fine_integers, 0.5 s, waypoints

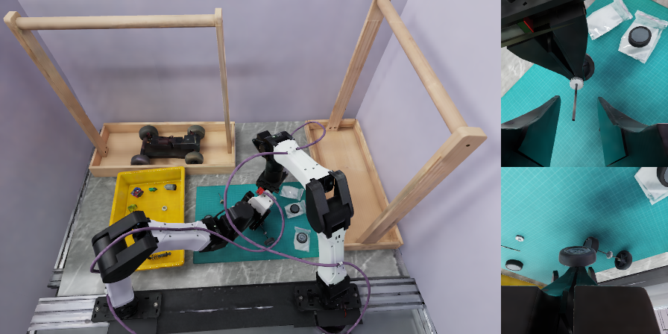R 310 -129 96, -9 5 -100, -57 -82 1, 1. L 279 -102 93, 70 -59 -40, -70 -69 -21, 42. Camera -156 -49 972, 57 -3 -82, -5 -100 1
31009,-12934,9582,-29790,9271,1498,97,27895,-10236,9311,21809,-10943,15486,4200

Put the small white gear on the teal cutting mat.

31012,-12936,9593,-29790,9270,1491,0,28765,-11549,10806,21407,-10641,15802,4178
